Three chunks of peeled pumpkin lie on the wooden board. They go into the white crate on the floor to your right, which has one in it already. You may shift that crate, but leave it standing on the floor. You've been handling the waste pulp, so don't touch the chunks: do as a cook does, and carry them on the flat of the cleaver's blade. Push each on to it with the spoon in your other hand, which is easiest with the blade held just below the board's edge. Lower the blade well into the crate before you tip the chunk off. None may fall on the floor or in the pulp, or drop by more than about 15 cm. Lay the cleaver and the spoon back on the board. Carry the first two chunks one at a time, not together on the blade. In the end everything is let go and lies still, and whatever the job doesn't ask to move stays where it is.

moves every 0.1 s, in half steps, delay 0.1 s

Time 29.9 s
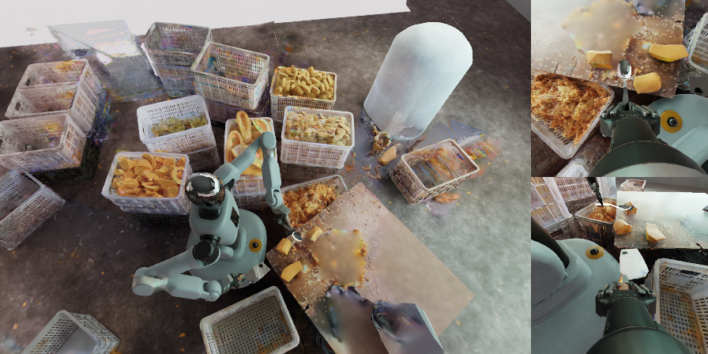C560 R468948321551578538560500420029e350848302 L531932403521596482435501424019e504814492

L469498533
L487500511
hold
hold
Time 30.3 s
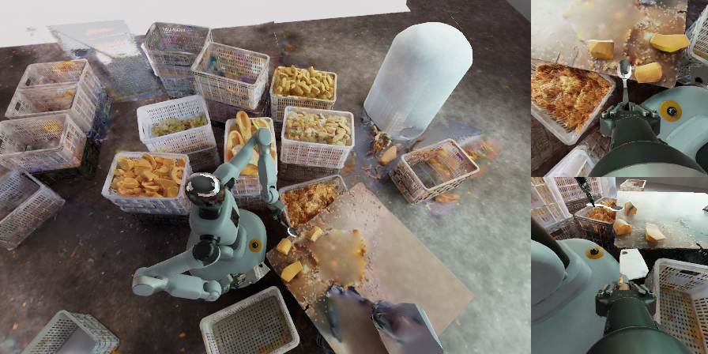C560 R468948321551578538560500420029e350849302 L525933409520597484435501424019e499812496

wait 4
R508516503 L504524494
R513532507 L509552491500500502490
R519532512 L509570491
R519524514 L511570493502498504490
R519516512 L490544481
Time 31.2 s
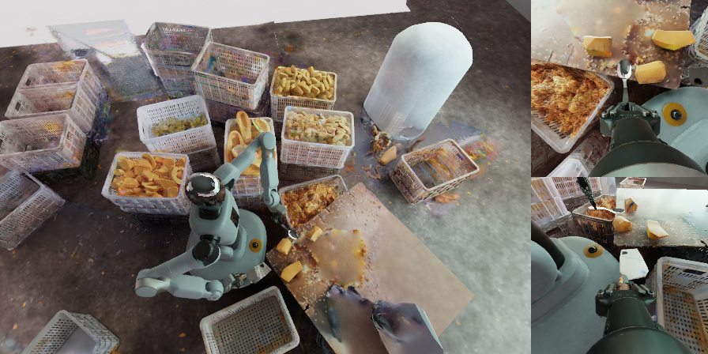C560 R470954323550578537559500420029e351853300 L527942407519597483435500424019e504816492

R517512512 L475516468e535510463
R511506507 L462502457
R506500503 L460500456
L456502456
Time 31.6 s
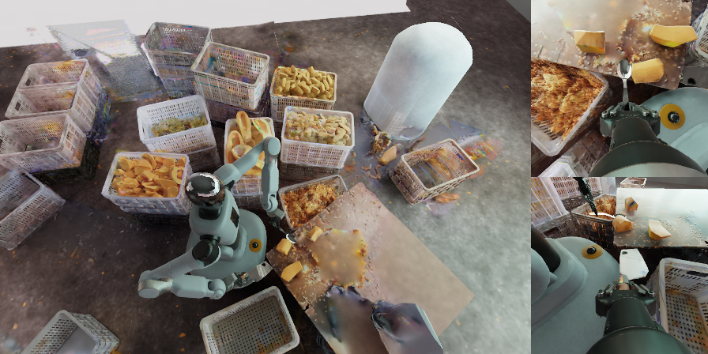C560 R473956325551578538559500420029e353857300 L522946401519597484437500423019e511818485

L454500452
L454500454
L456500454
L456502454
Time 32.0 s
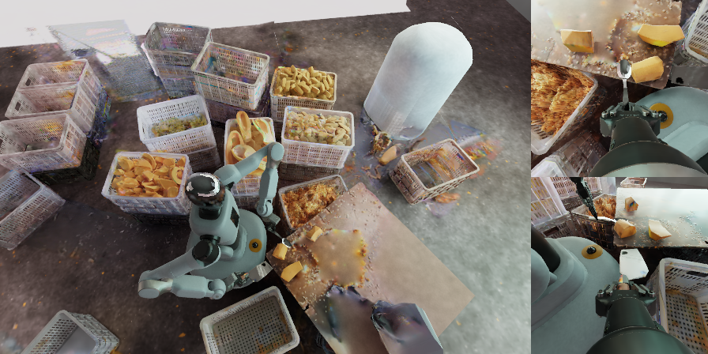C560 R473956325550578538560500420029e353857300 L515946393519597484437500423019e517822477

L456500452e526536456
L456500454e524538456
L456500452
L472500472
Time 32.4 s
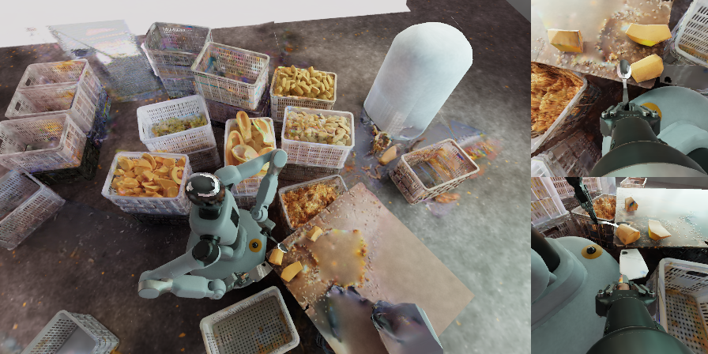C560 R473956324551578538560500420029e353857299 L507946384519597484436500423019e521827469

L487500487
L496500498
hold
hold
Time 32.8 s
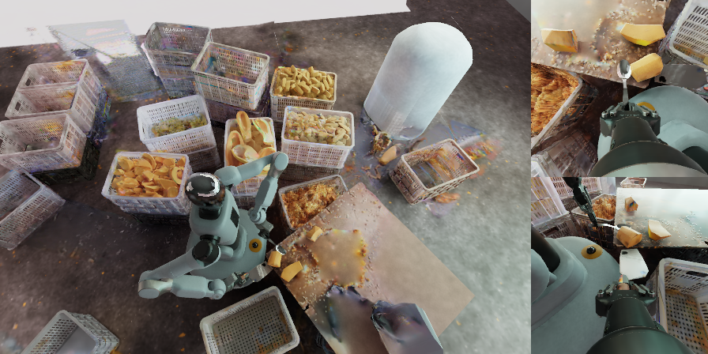C560 R473956324551578538560500420029e353857299 L505946382519597484436500423019e523829465

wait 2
R507500487500496498490 L490500481
R514500473500492498490 L481500464
R519504462498492500490 L478500454
R521504462498494500490 L480502456
R521502464500494500490 L480502454
